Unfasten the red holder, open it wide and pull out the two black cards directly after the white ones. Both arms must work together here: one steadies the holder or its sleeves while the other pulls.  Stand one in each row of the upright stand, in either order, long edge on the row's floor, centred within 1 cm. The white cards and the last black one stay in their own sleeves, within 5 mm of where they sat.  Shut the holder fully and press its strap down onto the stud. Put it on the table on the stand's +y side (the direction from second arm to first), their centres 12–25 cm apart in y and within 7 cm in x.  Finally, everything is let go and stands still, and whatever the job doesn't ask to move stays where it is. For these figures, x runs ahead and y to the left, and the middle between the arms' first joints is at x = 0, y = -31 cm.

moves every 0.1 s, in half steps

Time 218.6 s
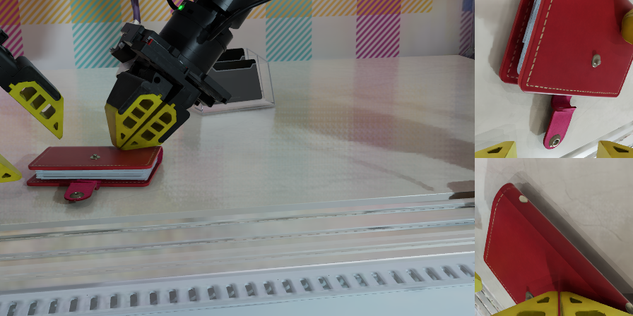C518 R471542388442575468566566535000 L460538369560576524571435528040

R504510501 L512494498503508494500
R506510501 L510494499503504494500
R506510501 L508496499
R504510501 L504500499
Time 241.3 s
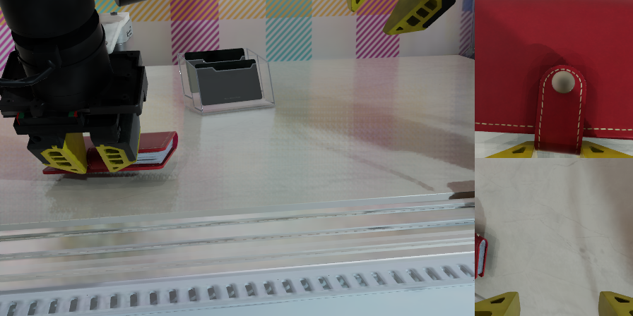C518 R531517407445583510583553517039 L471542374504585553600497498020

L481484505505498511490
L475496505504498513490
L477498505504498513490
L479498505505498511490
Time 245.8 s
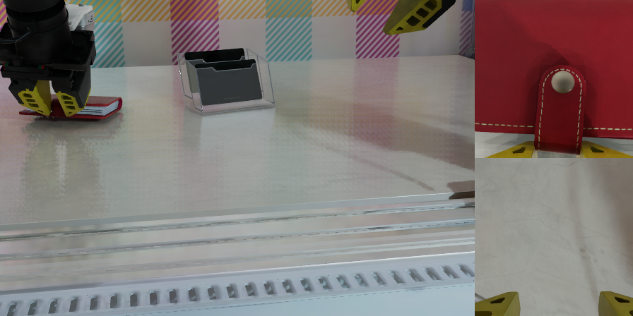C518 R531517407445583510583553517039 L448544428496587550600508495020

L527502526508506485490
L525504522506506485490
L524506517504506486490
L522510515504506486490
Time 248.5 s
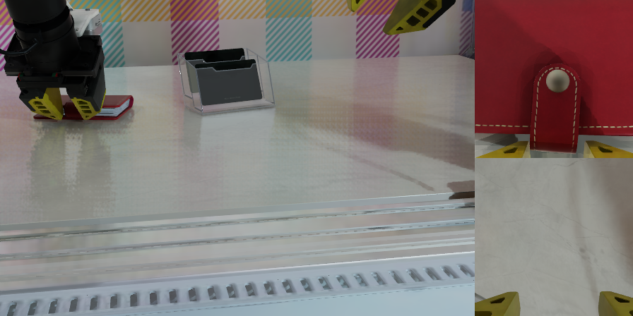C518 R531517407445583510583553517039 L452546431505585552600499492036

L496502499500498502518
L486498502503494506500
L483498504503494508500
L485498504503494508500
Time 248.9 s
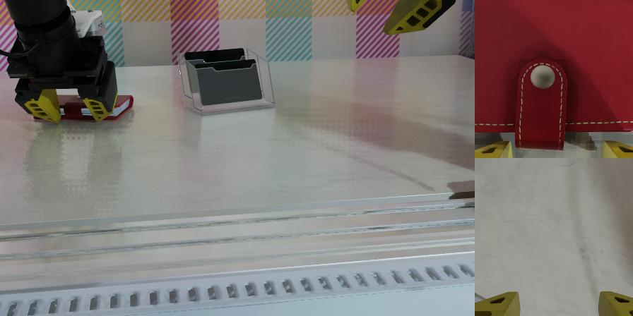C518 R531517407445583510583553517039 L453546431507585551600498491045

L485498504503494506500
L488498502503494506500
L489482494501496504500
L494464487
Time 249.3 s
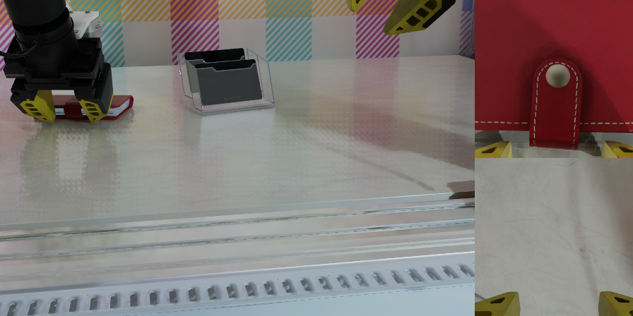C518 R531517407445583510583553517039 L451546431503585552600501492045

L495438477
L496412469
L488398456504498499509
L478400444502500498509
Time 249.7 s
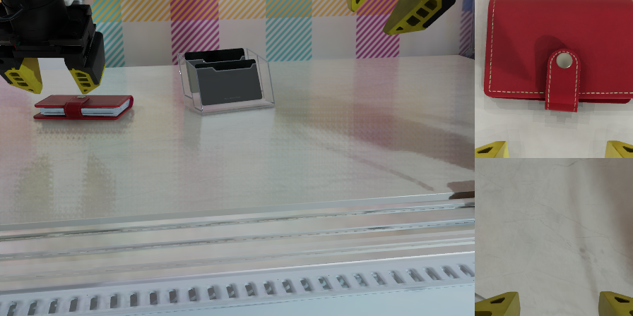C518 R531517407445583510583553517039 L450535427503584554600501493051

L463418434498498500505
L454444427
L452466427492500501500
L463482444492502501500
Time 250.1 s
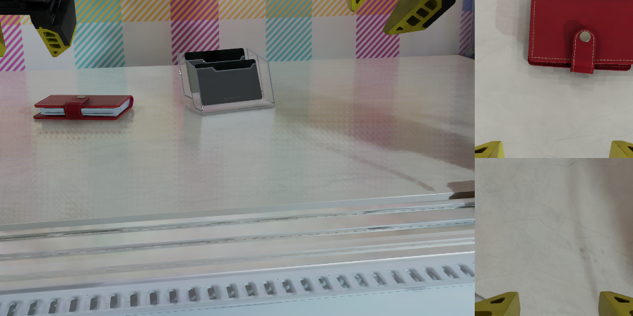C518 R531517407445583510583553517039 L443525418501584554600502495053

L474480454494504499500
L483480461496506497500
L483478461497506495500
L487478466499506496500
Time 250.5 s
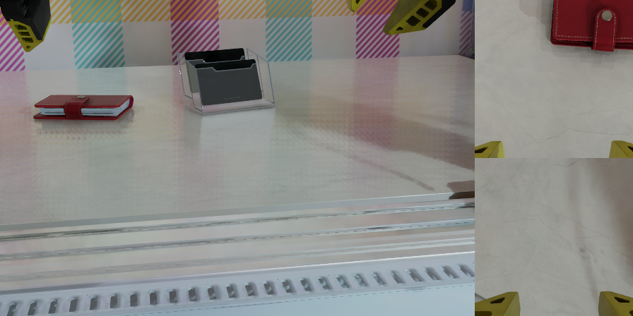C518 R531517407445583510583553517039 L439523414499585553600504495053

L492480471499506496500
L496484473499506494500
L495486477499506494500
L497484477499506494500
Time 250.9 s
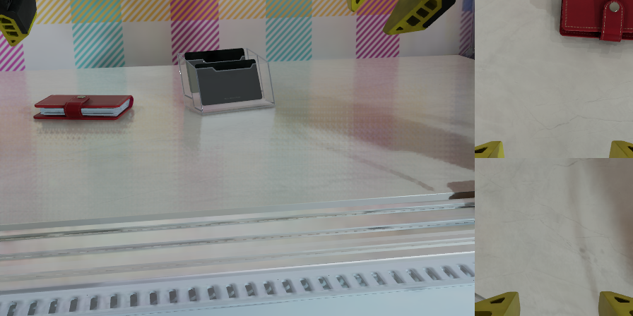C518 R531517407445583510583553517039 L436521411499585553600504495053

L499484480499506494500
L501484480499506494500
L502488484501504494500
L506488489501504494500
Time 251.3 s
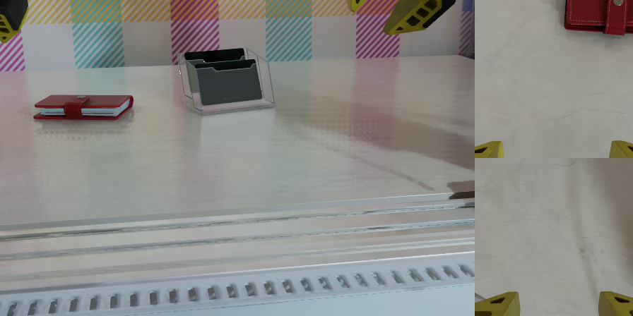C518 R531517407445583510583553517039 L435521409499585552600504495053

L507490491501504494500
L507490493501504494500
L509490495501504494500
L509490495501504494500
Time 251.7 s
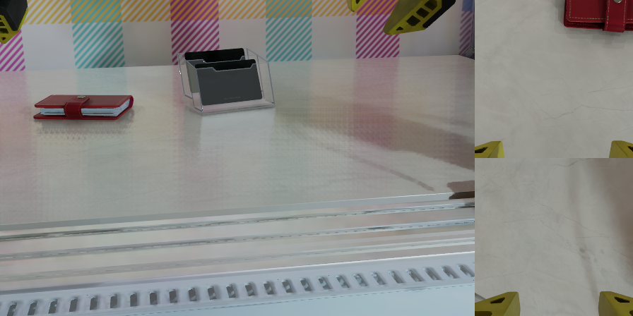C518 R531517407445583510583553517039 L435521409500585552600504495053

L507490495501504494500
L504490499503504496500
L504494501
L502496502
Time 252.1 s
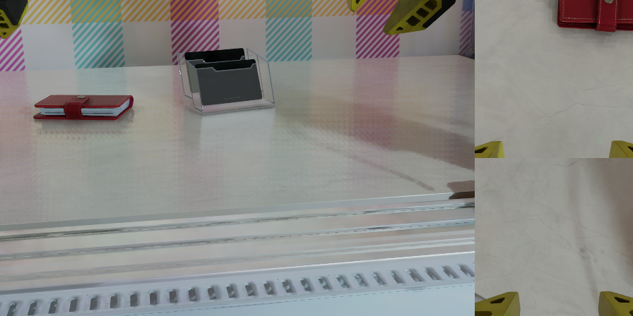C518 R531517407445583510583553517039 L436520408502585553600502493053

L502498502
hold
hold
hold
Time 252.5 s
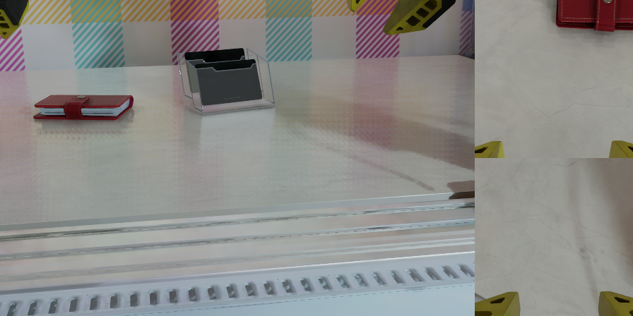C518 R531517407445583510583553517039 L436520408503585553600502493053

hold
hold
hold
hold
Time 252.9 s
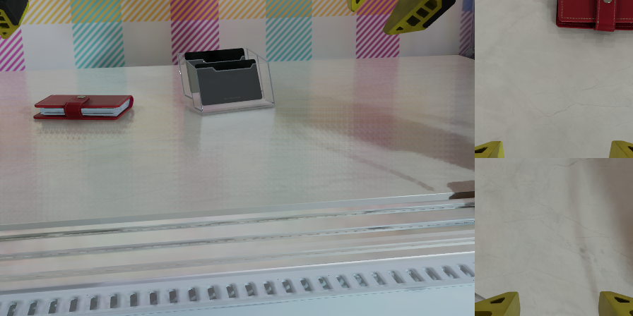C518 R531517407445583510583553517039 L436520408503585553600502493053

hold
hold
hold
hold
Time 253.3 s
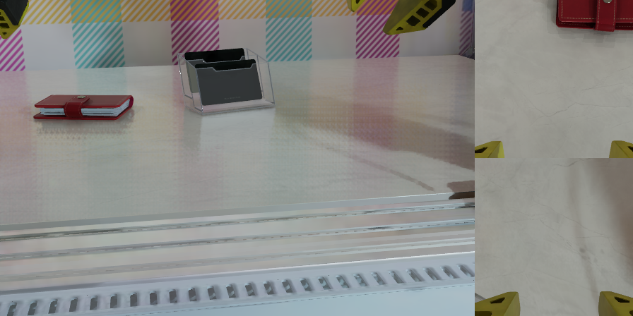C518 R531517407445583510583553517039 L436520408503585553600502493053

done
